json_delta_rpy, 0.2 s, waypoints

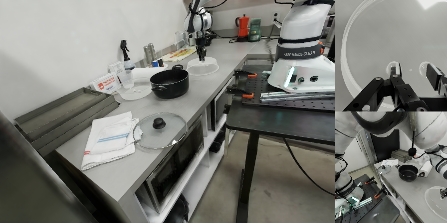R 498 -501 72, -1 0 -100, -65 76 1, 44. Camera 113 729 472, 46 -71 -54, -88 -43 -18

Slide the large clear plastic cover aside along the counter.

{"arm": {"position": {"x": 2.7, "y": -1.1, "z": -13.7}, "rotation": {"roll": 0.4, "pitch": -0.4, "yaw": 0.2}, "grip": 0.50}}
